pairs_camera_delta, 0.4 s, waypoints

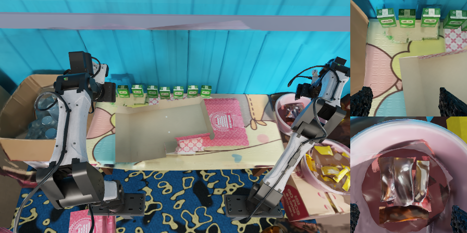R 618 -78 958, 16 33 93, 93 26 -25, 87. L -261 -84 757, -1 -3 100, 100 2 1, 64. Camera 854, 1 -55 -83

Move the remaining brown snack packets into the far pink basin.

R: position x=-64 y=-11 z=-103 rotation rx=-1.2 ry=-1.6 rz=+0.6 grip=+1 | L: position x=+0 y=+0 z=+0 grip=-1
